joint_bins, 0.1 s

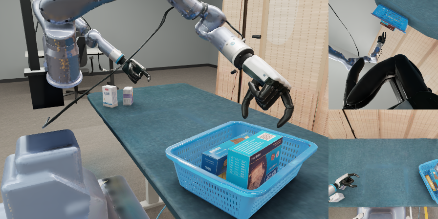R joints 79 -66 -15 -58 88 67 -82, 397 -553 202, 1 0 -100, 33 -94 0, 76, tips -24 82 130, -33 144 136, -34 78 85, -46 79 69, -62 78 62. L joints -16 -59 -40 -111 46 6 -26, 347 177 178, 4 -100 1, 88 3 -47, 77, tips 25 83 128, 39 146 134, 37 79 83, 48 81 66, 63 82 57. Camera -45 -1007 414, 38 87 -30, 92 -40 0

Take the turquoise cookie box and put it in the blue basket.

done
